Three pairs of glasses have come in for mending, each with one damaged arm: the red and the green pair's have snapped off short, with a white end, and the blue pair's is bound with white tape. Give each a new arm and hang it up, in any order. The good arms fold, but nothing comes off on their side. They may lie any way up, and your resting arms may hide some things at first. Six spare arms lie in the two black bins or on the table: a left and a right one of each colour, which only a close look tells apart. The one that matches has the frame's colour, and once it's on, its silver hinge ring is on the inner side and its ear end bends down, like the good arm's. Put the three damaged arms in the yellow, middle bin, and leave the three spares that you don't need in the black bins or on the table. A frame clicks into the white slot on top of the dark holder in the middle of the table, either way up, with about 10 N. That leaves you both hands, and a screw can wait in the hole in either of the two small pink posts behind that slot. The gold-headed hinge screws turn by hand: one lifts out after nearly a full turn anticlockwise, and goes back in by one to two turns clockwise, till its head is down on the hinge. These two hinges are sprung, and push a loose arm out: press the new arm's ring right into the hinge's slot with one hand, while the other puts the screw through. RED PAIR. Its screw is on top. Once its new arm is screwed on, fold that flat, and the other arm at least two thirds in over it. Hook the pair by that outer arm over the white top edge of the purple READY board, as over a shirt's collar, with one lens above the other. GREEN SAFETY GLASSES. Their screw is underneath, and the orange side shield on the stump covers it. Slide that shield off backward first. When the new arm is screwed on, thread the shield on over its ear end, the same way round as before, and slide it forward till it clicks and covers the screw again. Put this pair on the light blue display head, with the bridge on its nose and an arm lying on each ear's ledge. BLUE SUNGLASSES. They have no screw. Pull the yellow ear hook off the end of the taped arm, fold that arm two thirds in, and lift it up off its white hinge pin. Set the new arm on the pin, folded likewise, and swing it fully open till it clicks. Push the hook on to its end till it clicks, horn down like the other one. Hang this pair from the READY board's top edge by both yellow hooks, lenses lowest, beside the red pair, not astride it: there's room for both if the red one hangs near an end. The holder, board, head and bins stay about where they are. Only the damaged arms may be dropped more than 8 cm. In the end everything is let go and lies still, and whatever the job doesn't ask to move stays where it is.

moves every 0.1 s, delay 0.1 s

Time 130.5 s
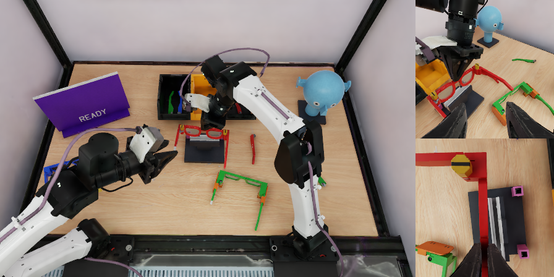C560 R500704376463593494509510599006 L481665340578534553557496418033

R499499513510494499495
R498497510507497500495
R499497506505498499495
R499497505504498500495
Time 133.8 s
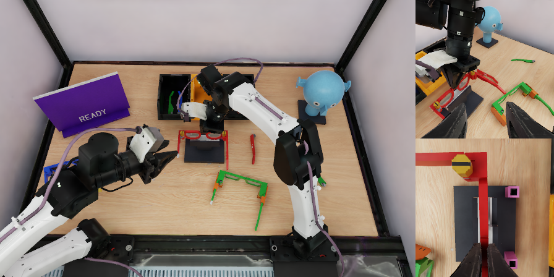C560 R499711378466594500501500600006 L481665340578534552557496418033

R504519500
R504519500
R504519500
R504519500
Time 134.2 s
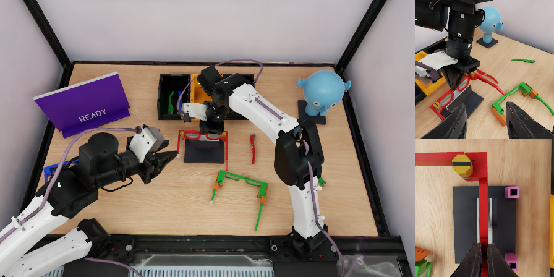C560 R499711378466594501501500600006 L481665340578534552557496418033

R504519500
R503517500
R503511500
R502510499
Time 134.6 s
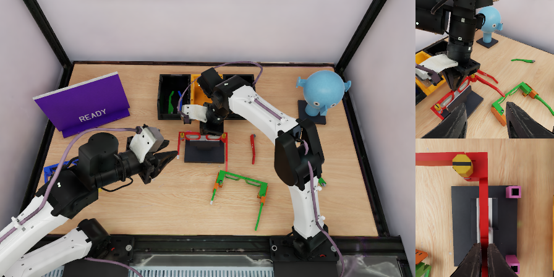C560 R499713378466594501502500600006 L481665340578534552557496418033

R502510499
R502510499
R503509499
R503508499
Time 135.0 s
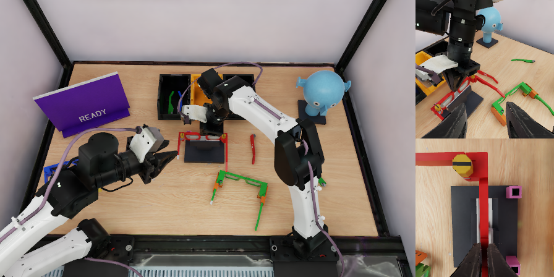C560 R499714378466594501501500600006 L481665340578534552557496418033

R506514495497499495495
R509519491494500493495
R509517491495500493495
R513519489493501492495
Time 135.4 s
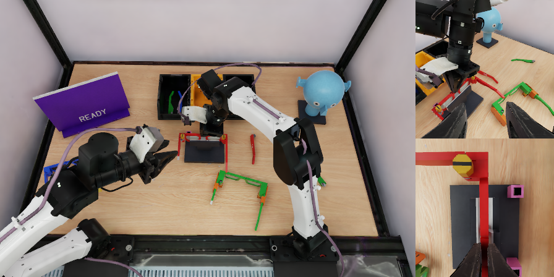C560 R499716378466594500501500600006 L481665340578534552557496418033

R515524487491501490495
R517527485490501489495
R517527484490501489495
R518529484490502489495
R519532483489502488495
R521534481488502487495
R522537480487502486495
R523539479487502485495
R524540478486502485495
R524540478486502485495
R524540478486502485495
R524540478486502485495
R524540478486502485495
R524540478486502485495
R524540478486502485495
R524540478486502485495
R524540478486502485495
R524540478486502485495
R524540478486502485495
R518529484490502488495
R513518489493501492495
R507508495497501496495
R501497501500500499495
R502498500
R502498499
R502498499500500498514
R502498499500500499512
R502499499499501499510
R501494499
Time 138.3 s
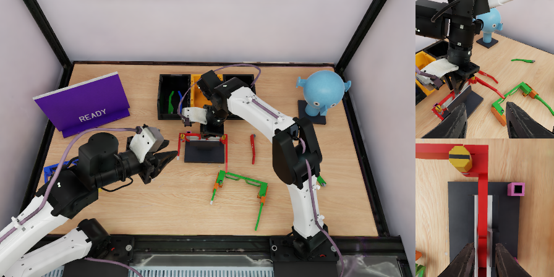C560 R499717379468595500499500600018 L481665340578534552557496418033

R500490499
R500490499
R500490498
R499490499
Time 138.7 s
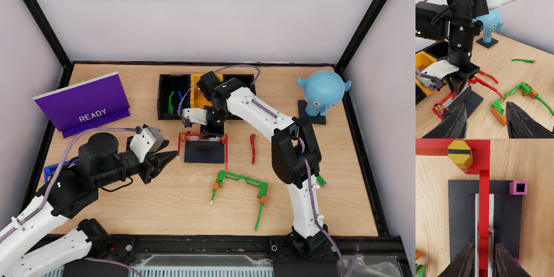C560 R500718378469595499499501600018 L481665340578534552557496418033

R504476500
R508462500
R514458489503502503500
R521460475505504504500
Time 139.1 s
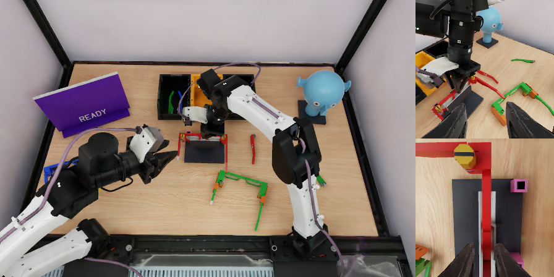C560 R500713378469595499501501600018 L481665340578534553557496418033

R528470456505507505500
R530481446506510506500
R526489448508512508500 L501515513501511514494
R522493452510513509500 L502529526501523529494
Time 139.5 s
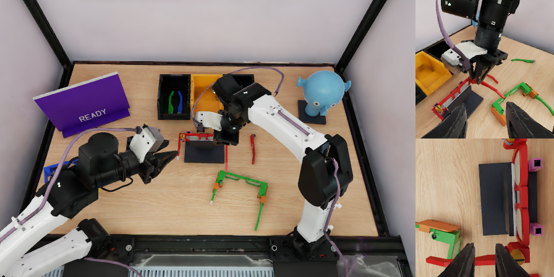C560 R511705363466594503508500600018 L481665340578534552557497418033

R518493454511513509500 L504543537501534541500
R518493455511514509500 L507553533499543547500
R516494455512518510519 L506558521498549548500
R515496455512521511519 L501555514498551548500
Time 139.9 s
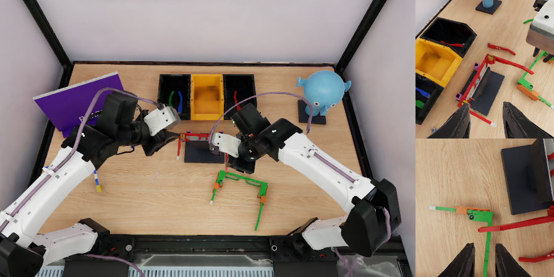C560 R519702344460591515519492598021 L482677359569563536536513408028

R510499455515528514513 L496549514499550548500
R507500456517536518500 L491551517498549550500
R498502466520544521500 L485556518498547553500
R493502479521551524500 L483555517497546555500
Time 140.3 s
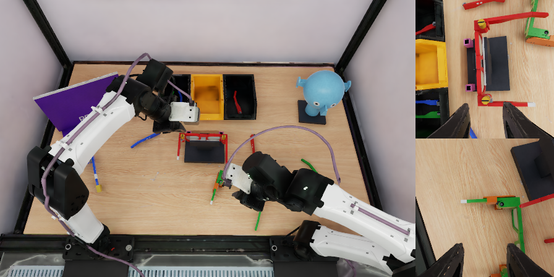C560 R522701323453582533535483592036 L486691372545588512486520403028

R482503503523559527500 L480550507496537547500
R475505517526563530500 L477544499495528537500
R465505531528560532500 L475527487494517525500
R458502537530555533500 L478510486495510516500
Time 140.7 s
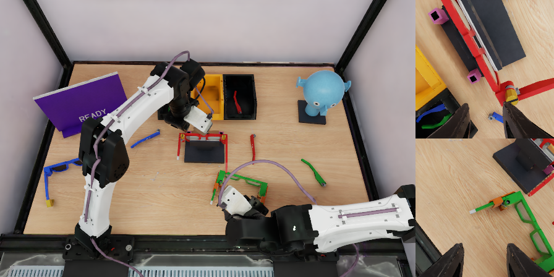C560 R517706316463569562569475568036 L486707380511599503449508414028

R452493544527543534500 L486500487496506510500
R448485545524533534500 L490499487496504507500
R449482551521525531500 L492499486496503506500
R450488554519521524500 L492500485495502506500
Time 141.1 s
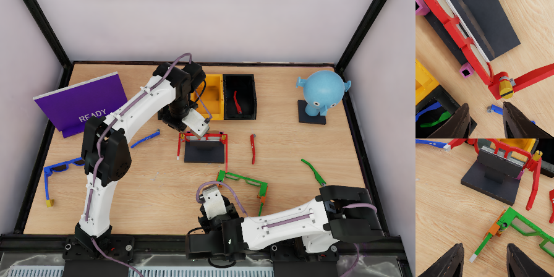C560 R502712329485547587595482526036 L483708380504600504444505418028

R450495553517517518500 L493500486495502505500
R450497552516515514500 L494500489496501504500
R450497552516515512500 L496500493497500502500
R451497551516515511500 L498500497
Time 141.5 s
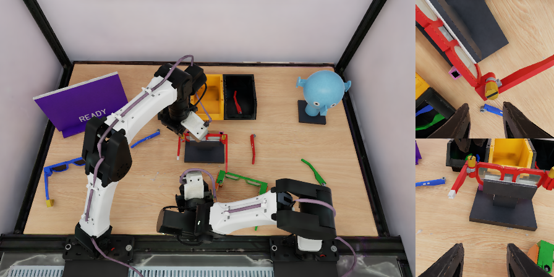C560 R489714342493538592599492511036 L482708377500600500442500418028

R468495537514511507500
R486492521511507504500
R500490508509504501500
R502489505508504500500
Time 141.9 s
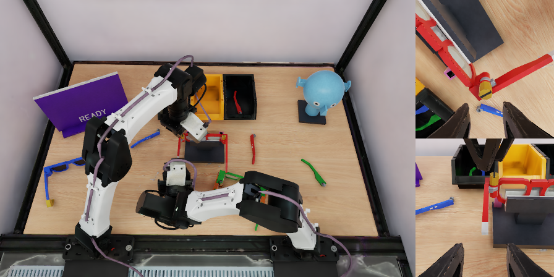C560 R479716352498532595600499502036 L481708376499600499442499418028

R503492511507503500500
R503495518506503500500
R503497516505503500500
R505500513504503498500
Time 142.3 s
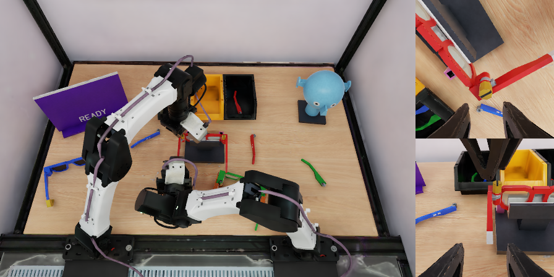C560 R478714354498529596600502501036 L481708376499600499442499418028

R506503506503502497500
R505504502503501497500
R505505501503502497500
R506506501503502497500
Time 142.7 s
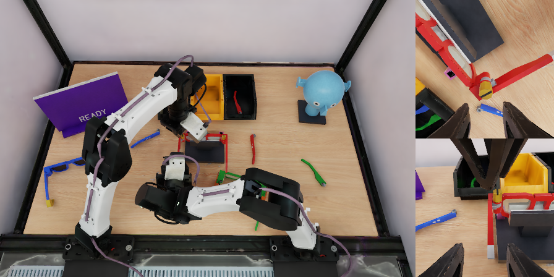C560 R478713356499528596600502501036 L481708376499600499442499418028

R507506501502502496500
R506505501502501497500
R504502501
hold
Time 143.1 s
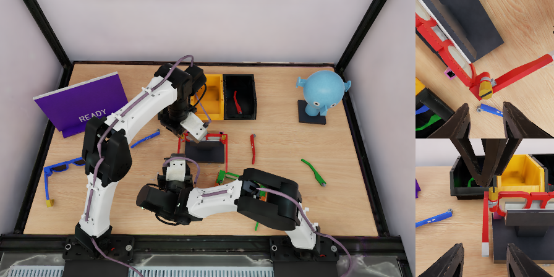C560 R479715357500526597600499500036 L481708376499600499442499418028

hold
hold
hold
hold
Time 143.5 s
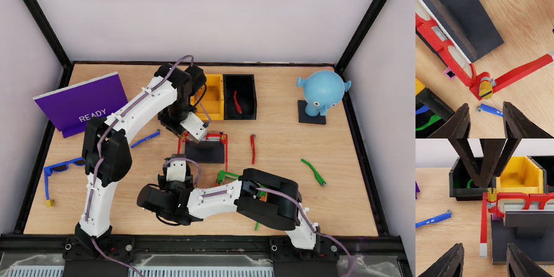C560 R479714357501525597600499500036 L481708376499600499442499418028

R499502507500501500500 L502504499501500500500
R499504512500502500500 L503507499502500499500
R499504513 L504508499
R497503512 L502512496
R494499510 L501511496
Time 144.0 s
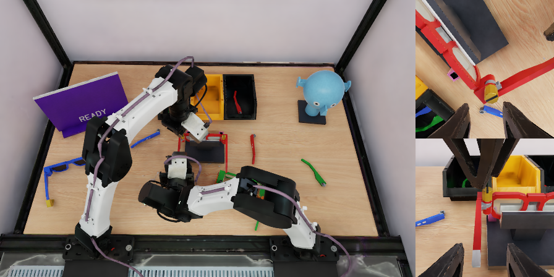C560 R481717360504525597600497497036 L482710377500600500442501419028

R493498509500500503500 L500512495
R493499508500499503500 L499508496
R493499508499499503500 L499505495
R492498508499498503500 L499502495
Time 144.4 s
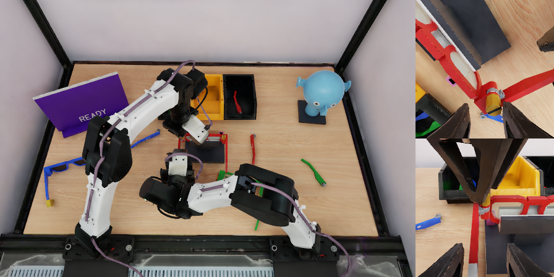C560 R481717363505524597600497495036 L483713377500600500442501419028

R492499508499498503500 L499501494
R491500506499498503500 L498501494
R491501503498497502500 L498501493
R491501501498497502500 L498500494
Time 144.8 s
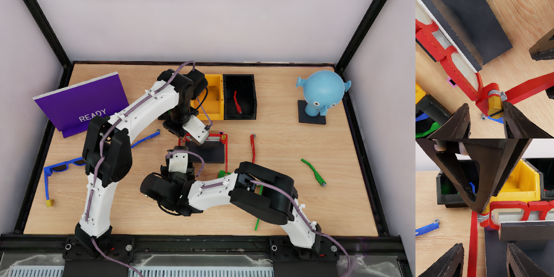C560 R482717365506523597600498494036 L483714377500600500442500418028

R491500500498497502500 L499496496
R491500500498497503500 L500495499
R491500500498497503500 L500496500
R492500500498497503500 L500498500
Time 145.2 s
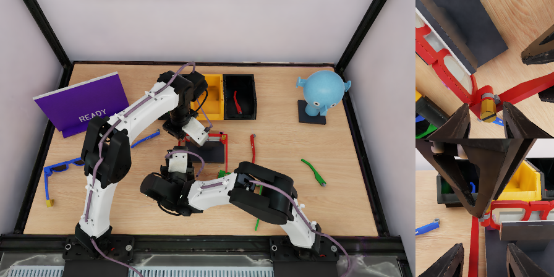C560 R481717365505524597600498495036 L482714376500600500442500418028

R493499500499498502500
R495498500
R496498500
R498498500
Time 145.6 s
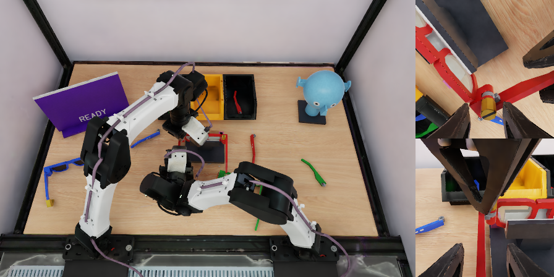C560 R480717365503525597600499497036 L482713376500600500442501418028

hold
hold
hold
R500500500500500500464 L500500500501500500472
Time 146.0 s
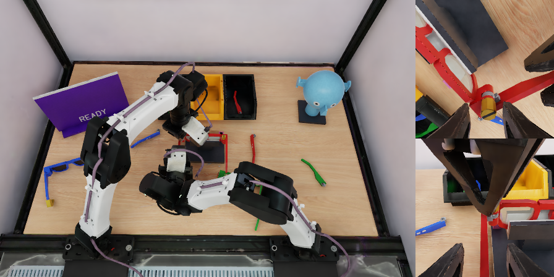C560 R479717365503525597600500497036 L482713376500600500442501418028

R500500500500500500464 L500500500501500500472
R500500500500500500480 L500500500501500500484
L500500500500500500489
L500500500500478500489
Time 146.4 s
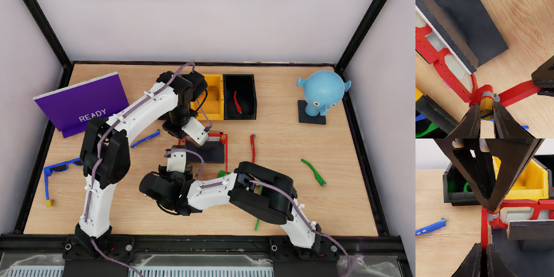C560 R479717365503525597600500497005 L482713376501600501442501418011

L500500500500456499489
L500499500500437498490
L500499500499426498490
L500499500499421497490
